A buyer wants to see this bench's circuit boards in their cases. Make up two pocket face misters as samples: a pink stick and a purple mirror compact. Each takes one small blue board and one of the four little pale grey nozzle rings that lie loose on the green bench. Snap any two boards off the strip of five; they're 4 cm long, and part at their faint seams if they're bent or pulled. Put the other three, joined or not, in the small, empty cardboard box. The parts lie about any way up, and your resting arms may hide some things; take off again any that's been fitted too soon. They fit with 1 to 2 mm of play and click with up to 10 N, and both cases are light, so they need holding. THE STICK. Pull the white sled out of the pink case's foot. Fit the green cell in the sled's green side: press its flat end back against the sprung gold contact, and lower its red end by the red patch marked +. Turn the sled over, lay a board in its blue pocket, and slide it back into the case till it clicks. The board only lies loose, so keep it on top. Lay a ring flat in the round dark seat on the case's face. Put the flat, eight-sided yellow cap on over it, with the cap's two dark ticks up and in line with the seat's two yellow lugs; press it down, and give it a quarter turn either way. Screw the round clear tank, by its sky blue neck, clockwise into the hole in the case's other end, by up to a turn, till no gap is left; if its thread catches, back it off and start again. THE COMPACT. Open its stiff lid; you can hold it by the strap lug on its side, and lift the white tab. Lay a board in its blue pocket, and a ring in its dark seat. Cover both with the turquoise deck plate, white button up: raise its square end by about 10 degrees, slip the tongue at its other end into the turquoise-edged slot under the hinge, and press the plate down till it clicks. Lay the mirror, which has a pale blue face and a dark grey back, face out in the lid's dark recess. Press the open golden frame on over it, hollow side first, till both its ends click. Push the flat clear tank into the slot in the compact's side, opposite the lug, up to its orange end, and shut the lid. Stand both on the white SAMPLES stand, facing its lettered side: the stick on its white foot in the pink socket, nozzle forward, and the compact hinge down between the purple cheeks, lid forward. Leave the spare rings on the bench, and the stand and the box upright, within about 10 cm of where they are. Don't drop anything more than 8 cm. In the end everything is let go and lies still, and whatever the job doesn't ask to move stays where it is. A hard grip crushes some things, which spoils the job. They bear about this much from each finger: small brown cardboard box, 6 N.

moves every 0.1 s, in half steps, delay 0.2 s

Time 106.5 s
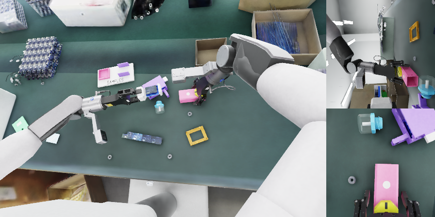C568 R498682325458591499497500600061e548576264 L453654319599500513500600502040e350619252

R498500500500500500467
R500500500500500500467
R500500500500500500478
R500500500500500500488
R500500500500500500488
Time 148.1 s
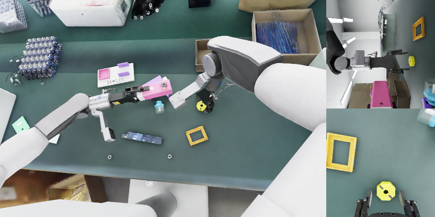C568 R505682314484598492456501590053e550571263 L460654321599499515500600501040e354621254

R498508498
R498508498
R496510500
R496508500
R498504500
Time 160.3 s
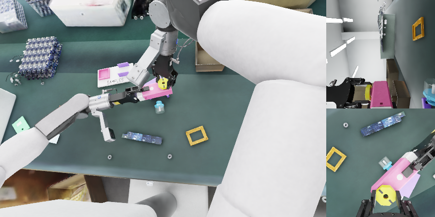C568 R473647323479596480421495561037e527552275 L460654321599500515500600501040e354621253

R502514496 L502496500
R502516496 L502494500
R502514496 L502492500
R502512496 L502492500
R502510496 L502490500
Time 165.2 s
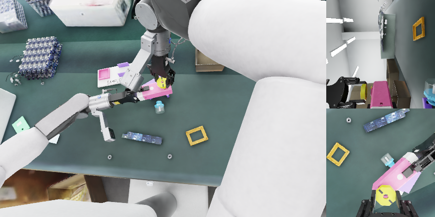C568 R473643322488598485419499559037e525547274 L460654321599499515501600501040e354621254

R502514502
R502510502
R504506502
hold
hold
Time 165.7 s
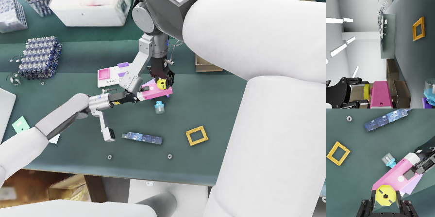C568 R473645322491598485419501558037e524547274 L460654321599499515500600501040e354621254

R502506502
R502508502
R502510500
R502510502
R502512502
R502512500
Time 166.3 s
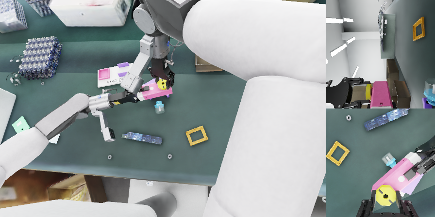C568 R473646323491598485419501559037e523548275 L460654321599499515500600501040e354621254

R502512500
R502512500
R502510500
R502506500 L500496500
R504504500 L500496500
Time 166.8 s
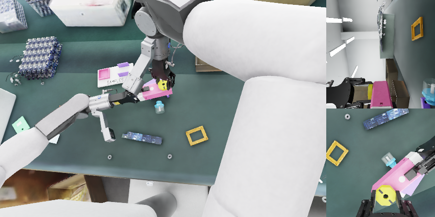C568 R473648323490598485419501559037e523549275 L460655321599500515500600501040e354621253

R504504500 L500494500
R504504500 L500496500
R504504500 L500496500
R504504500 L500496500
R504504500 L500496500
R504504500500518498490 L500496500
R504504500500534498490
R504504500500538500490 L502496500
R504504500500540500490 L502496500
R504504500500540498490e528512493 L502496500
R506504498500538498490e530514493 L502496500
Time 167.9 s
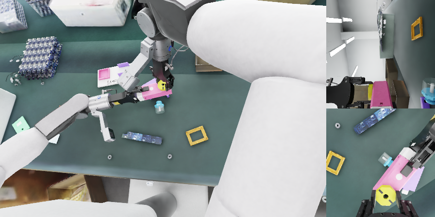C568 R473648323487598488437501578037e526549274 L459655321599500515500600501040e354621253

R504506498498538502490
R504506498498540500490
R504506498500540500490
R504506498500538500490
R504504498500538500490
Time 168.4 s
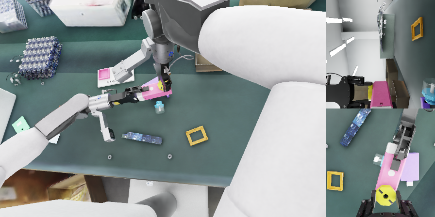C568 R473648323484598493466501594037e531550272 L459655321599500515500600501040e354621253

R504504498500538498490
R504504498500538498490e526522493
R504504498500540500490e528528493
R502508498498540502490
R502508498498538500490
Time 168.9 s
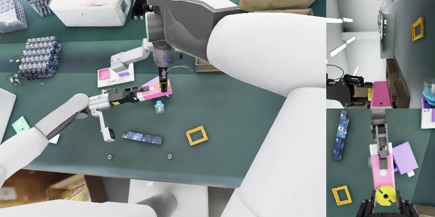C568 R473648323483598500505501600037e536552270 L460654321599500515500600501040e354621253

R502508496498538500490
R502508496500538500490
R502508496500538500490
R500508496498538500490
R500508494498538502490
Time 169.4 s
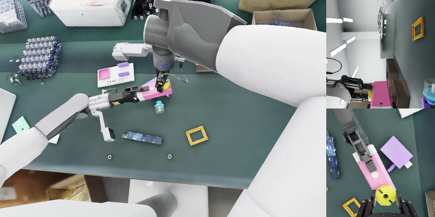C568 R473648323483598506537501593037e540557269 L460654321599500515500600501040e354621254

R500510494498538502490
R500510494498522502490e504512498
R500510494e498492500
R502506496
R502506496
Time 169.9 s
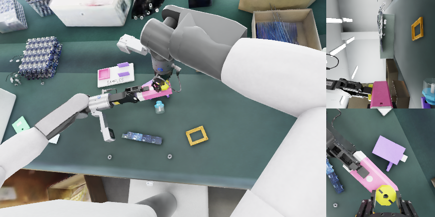C568 R473648324484598510561502579037e543565268 L460654321599500515500600501040e354621253

R502506496
R502506496
R502506496
R502506496
R502506496498500498514
R502508496498500498513
R502506496498500500510
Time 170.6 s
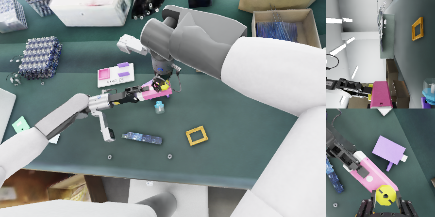C568 R473648323484598510561502579038e543564268 L460654321599500515500600501040e354621253

R504506500
R506506500
R506506500
R506506500
R504506500
R504506502
R506506502
R506506502
R504506502
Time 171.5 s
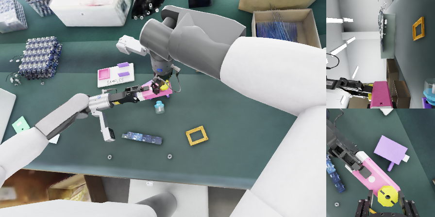C568 R472648323484598509561503580048e543564268 L460654321599499515500600501040e354621254

R504506502
R506506502
R506506502
R506498500
R508490500
R510478498502504500500
R506468494502508502500e507458488 L500504500
R501470486502516506500e511454481 L500508500
R505476486504524506500 L498508500
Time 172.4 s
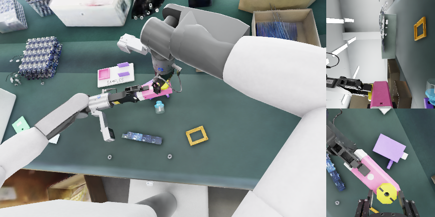C568 R473645321484598509563504577049e545562266 L460653321599499515501600501040e354621253

R503492480504530508500 L492508496498498502490
R499504480504534510500 L486506495496498502490
R498520490502534506500e506484492 L459500486490494506490
R498530502502534504500e492492504 L437496479487492511490
R498522506502522500500 L449500480490494508490
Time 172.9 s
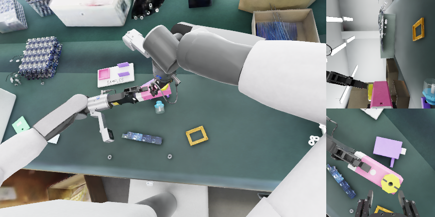C568 R473645318480597517582507557049e548557263 L457653320599501517499600497040e350619251

R494530502502518498500 L451500480490494508490
R488544505502522498500 L441496477487492511490
R488554503502524498500 L433492475487492511490
R483560487504524498500e491552518 L435490475487492511490
R479562475506524500500e495566514 L431500473485492513490
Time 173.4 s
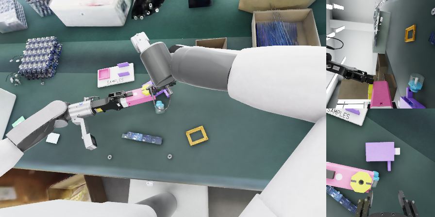C568 R472652320485596524592505540049e545558265 L443653316597512523491599487040e338612243

R470564461504520502500 L431498473487492513490
R474554463506518500500 L439498477489492511490
R478542467506514500500e494558506 L449500480490494508490
R483536471502510500500e500560500 L459500484490496506490
R485530475500508502500 L467500488492496506490
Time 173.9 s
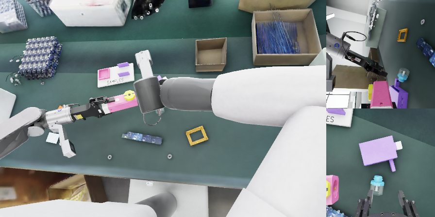C568 R467665316492594533598501520049e542569269 L427652310593523527484595475040e328599235

R487524481502506502500 L473500489494498506490
R491516486 L482502491
R493512488502504500500 L486500493498498502490
R496510492e500526498 L488500493496498502490
R493512488500502500500e500528496 L488500495
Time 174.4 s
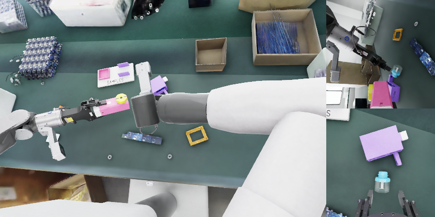C568 R465670312494593536599501514049e541578270 L420652308591528529481593469040e324592232

R494512490500504502500 L488502495498498502490
R494508494 L488500493496498502490
R494506492500502500500 L490500492
R498504496 L494502494459488490490
R498502496 L498504496423474476490
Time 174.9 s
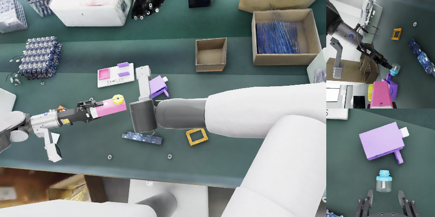C568 R464672310496593537599500511049e540582270 L417651307590531530480592467040e323589230

L500504494413472472490
L500504494411472472490
L500504494408470470490
L502504494408470470490
L502504492411472472490
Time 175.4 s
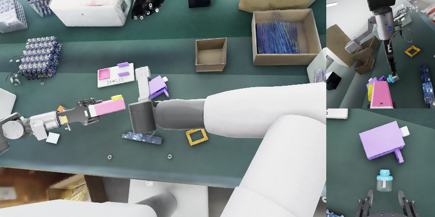C568 R464673310496593537599500511049e540582270 L417651307590531530512549414040e323588230

L502500494413472472490
L502500494413472472490
L502500494413472472490
L500500496415472472490
L500498498414472470490e500506492
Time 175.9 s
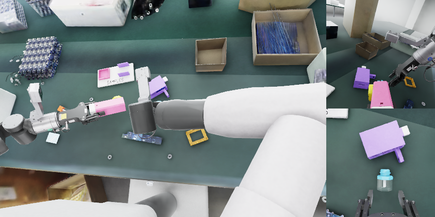C568 R464673310496593537599500511049e540582270 L417652307590532530541463417040e322586229

L500498498412470470490e500508492
L502500496412470470490
L502500496415472472490
L502500498413472472490
L500498500451484484490
